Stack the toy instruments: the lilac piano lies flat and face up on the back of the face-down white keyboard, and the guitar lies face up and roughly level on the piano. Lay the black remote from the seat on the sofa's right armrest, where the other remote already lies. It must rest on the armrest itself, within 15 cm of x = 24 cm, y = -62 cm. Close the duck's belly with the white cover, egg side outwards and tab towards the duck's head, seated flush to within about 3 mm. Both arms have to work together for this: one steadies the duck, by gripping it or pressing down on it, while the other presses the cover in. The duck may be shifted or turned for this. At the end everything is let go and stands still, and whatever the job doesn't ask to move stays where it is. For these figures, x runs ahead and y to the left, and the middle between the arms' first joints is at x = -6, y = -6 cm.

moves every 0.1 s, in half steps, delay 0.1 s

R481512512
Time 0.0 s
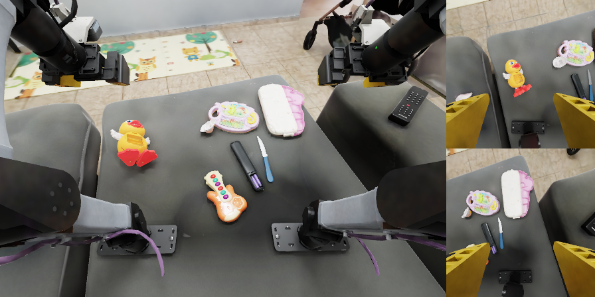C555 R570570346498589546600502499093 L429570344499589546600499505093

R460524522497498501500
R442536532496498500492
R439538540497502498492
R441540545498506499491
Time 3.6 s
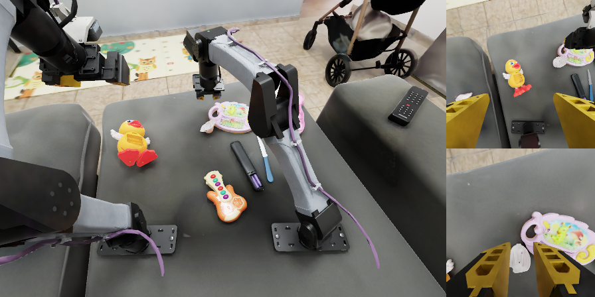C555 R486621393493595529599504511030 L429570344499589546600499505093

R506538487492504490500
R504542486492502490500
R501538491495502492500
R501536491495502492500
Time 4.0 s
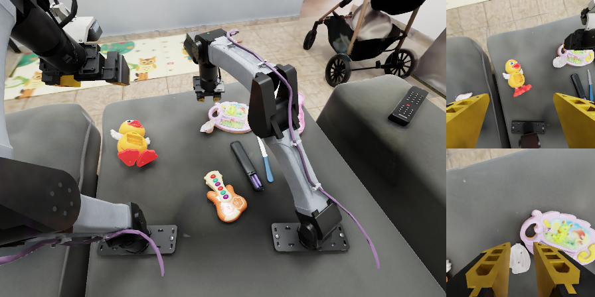C555 R487623392495596527599503510030 L429570344499589546600499505093

R499526494497502493500
R498518496
R498516496
R498516496
R498518496
R498518496
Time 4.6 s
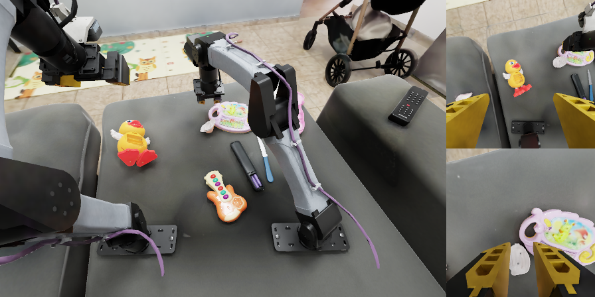C555 R487625391496596526599502510030 L429570344499589546600499505093

R501514498
R503508499
R503502502
hold
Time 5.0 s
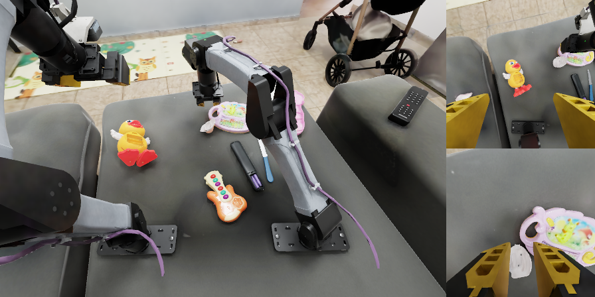C555 R486627391498597526600500510030 L429570344499589546600499505093

hold
hold
R502520501
R501540503
R501540503
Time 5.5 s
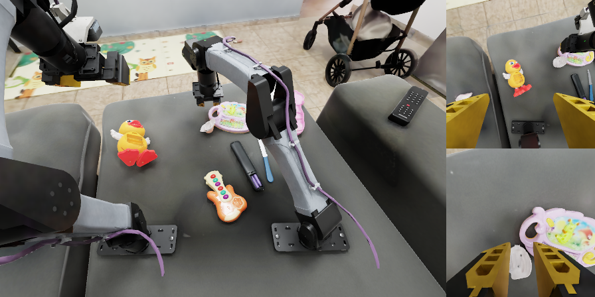C555 R487629391498597525600499509030 L429570344499589546600499505093

R498532506
R495524511506502506500
R498528506
R497514508505502503500
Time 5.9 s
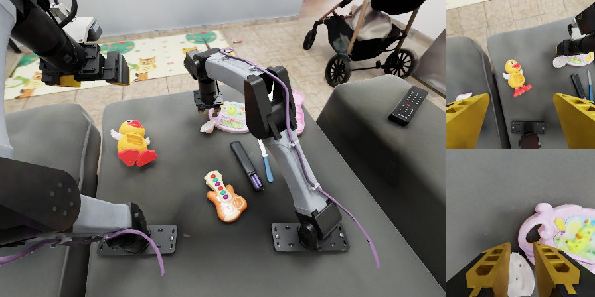C555 R487637390500597524600498509030 L429570344499589546600499505093

R495502511507502504500
R497500508504500505500
R500508504
R501510503
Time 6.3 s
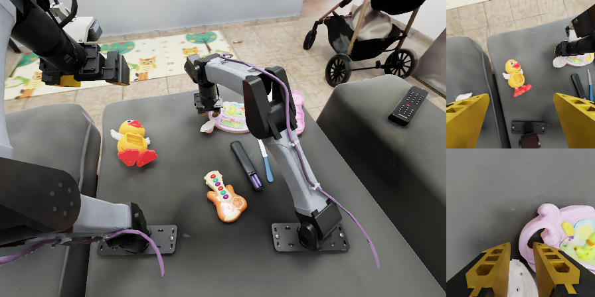C555 R487640391499597525600499509030 L429570344499589546600499505093

R499510502
R499514502
R502514501
R500512500
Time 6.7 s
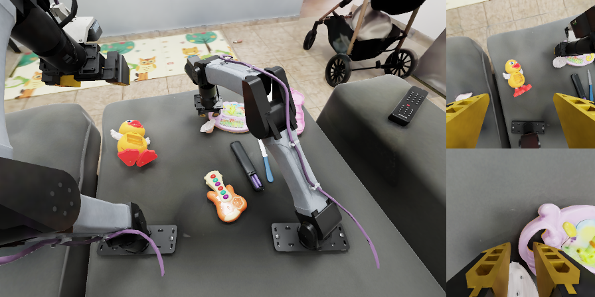C555 R487641391499597526600499509030 L429570344499589546600499505093

R501512498
R501512498
R501512498
R501512498
R501512498
R501512498499500502491
R501512498499500502491
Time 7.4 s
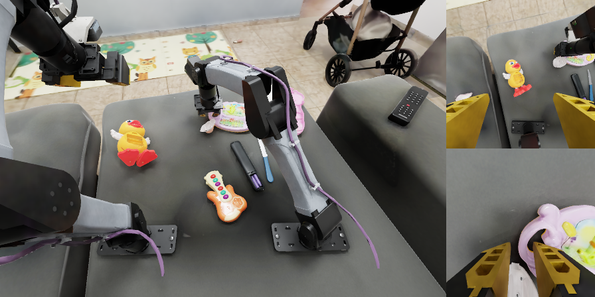C555 R487641391499596526600499508028 L429570344499589546600499505093

R499512497498500503483
R496512495497498505485
R496510495497498505486
R496510495497498505491
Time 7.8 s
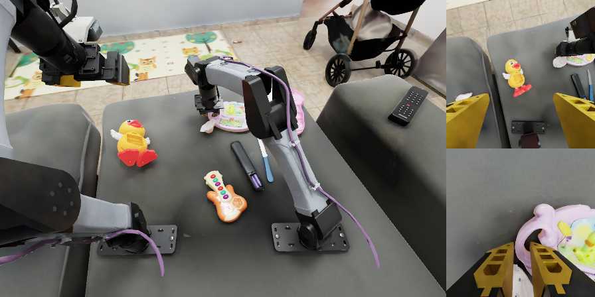C555 R487641391500596527600498508020 L429570344499589546600499505093

R496512495497498505491
R496510495497498505491
R496512495
R496510495497498505490
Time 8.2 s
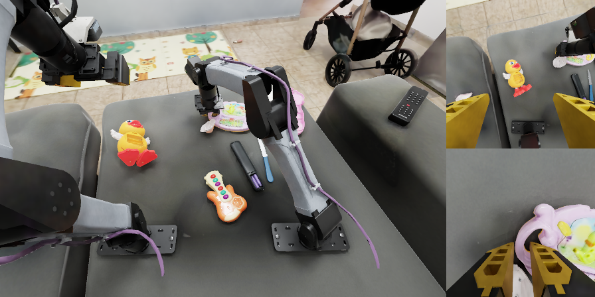C555 R487641391500596528600498508020 L429570344499589546600499505093

R496512495
R496512495495498504490
R496512495495498504490
R496512495495498504490
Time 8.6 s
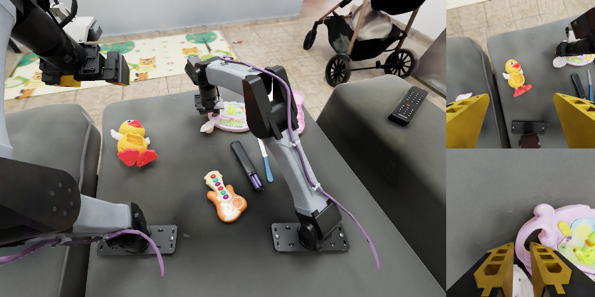C555 R487641391500596528600498508020 L429570344499589546600499505093

R496510495495498504490
R496512495495498504490
R496510495495498504490
R496512495495498504490
R496510495495498504490
R496512495495498504490
R500496500495498504490
R504480505495498504490
R507470511495498504490
R508458514495496504490
R516436512498498503490
R522416509
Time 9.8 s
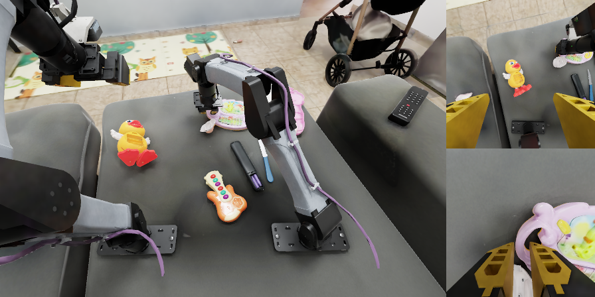C555 R486639394498596528600500508018 L429570344499589546600499505093

R522402502501496503490
R519396496502492501490
R532410483498484499490
R543404480500478500490
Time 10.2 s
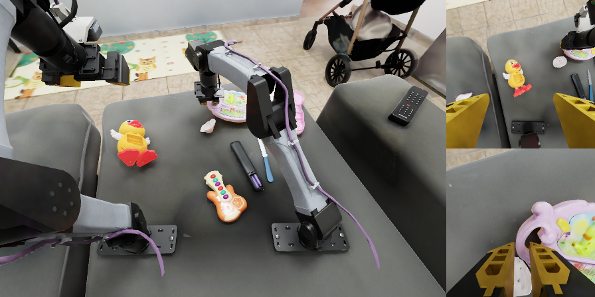C555 R487630396496595530600501508017 L429570344499589546600499505093

R564408477502466501490
R580400475503456502490
R584396480508448505490
R574398492515440510490
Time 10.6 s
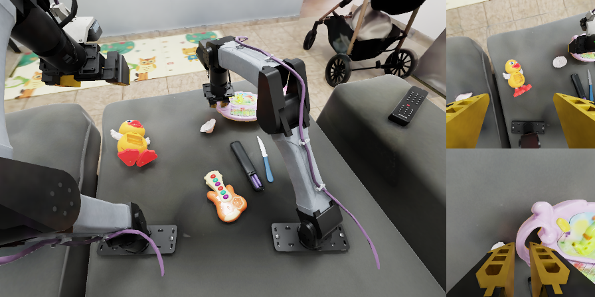C555 R497628390497598521598498520017 L429570344499589546600499505093

R570412490516436508490
R567422488516432508490
R567424488516432508490
R567422488515430510490
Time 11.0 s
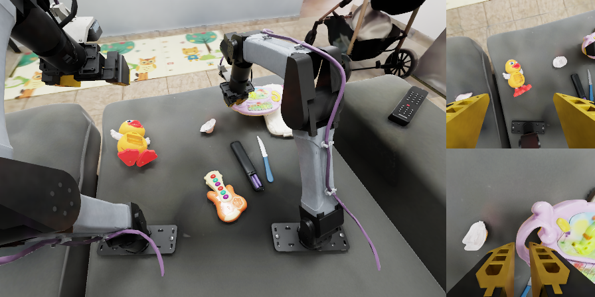C555 R511624387492598518590499544017 L429570344499589546600499505093

R567420488516430508490
R567422483516430508490
R568426474515430507490
R570428468512430507490
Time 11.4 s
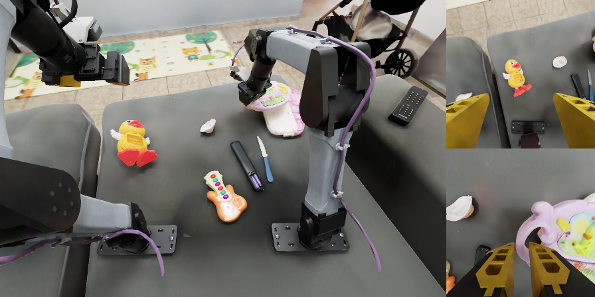C555 R524621386486598516575500567017 L429570344499589546600499505093

R568432463510430506490
R567436457508432505490
R555450457506438506490
R546462458506444506490
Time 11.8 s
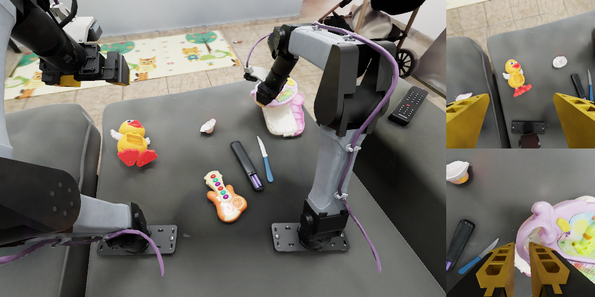C555 R536619385482598513554499584017 L429570344499589546600499505093

R528482463505454508490
R516498467506462509490
R503506476508474510490
R495506490512482510490
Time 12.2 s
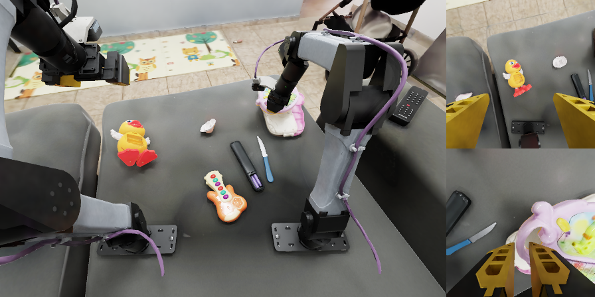C555 R543625379481598504538504592017 L429570344499589546600499505093

R491496506519488512490
R491486511519490512490
R490488508514492511490
R491490504510494511490
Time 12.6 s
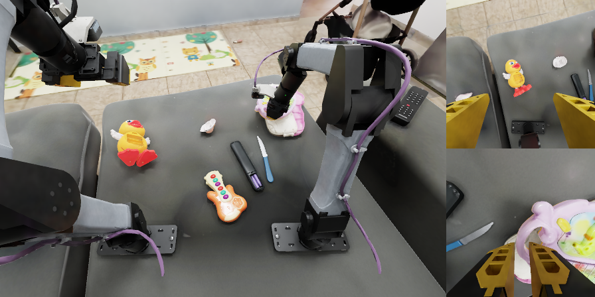C555 R543630379481598507534500594017 L429570344499589546600499505093

R491494499507494511490
R490494496505494510490
R493494493503494511490
R492496490501496510490
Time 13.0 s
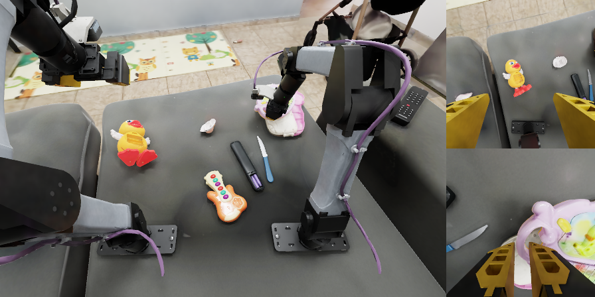C555 R543632381480598510533497594017 L429570344499589546600499505093

R491500487501496510490
R492504486498496511490
R493502484498496511490
R492502483496496510490
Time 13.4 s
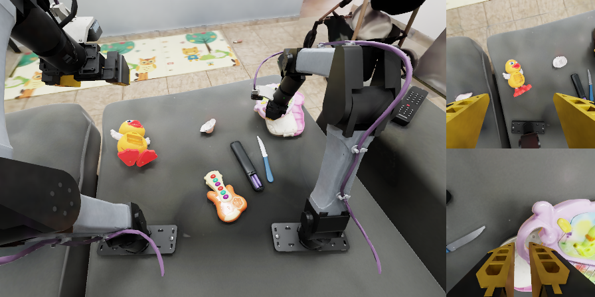C555 R543632381480597512533495594017 L429570344499589546600499505093

R493502481496496510490
R493502481494496510490
R493502481494496510514
R493502481494496510514
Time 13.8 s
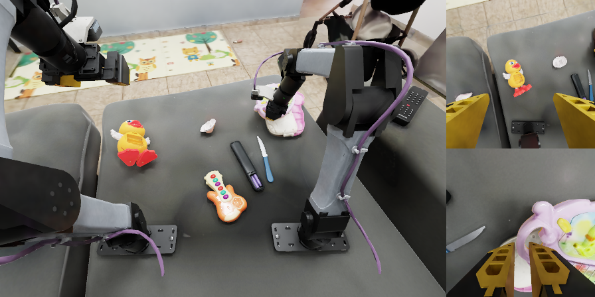C555 R543632381480597512533495594018 L429570344499589546600499505093

R493502484495496508511
R497500489498496506500
R496500491497498505500
R498500492
